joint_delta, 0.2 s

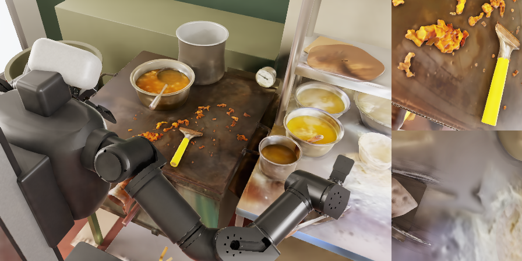R joints 24 -60 -47 -88 -40 59 31, 379 -715 53, 62 -10 -78, -15 -99 0, 46. L joints -12 54 -13 -148 63 73 -5, 334 77 73, 33 -62 -71, -89 -46 0, 92. Camera -446 -608 1006, 67 30 -68, 43 -90 2

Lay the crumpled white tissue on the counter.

R402509536622472459383493 L500500500500500500500499
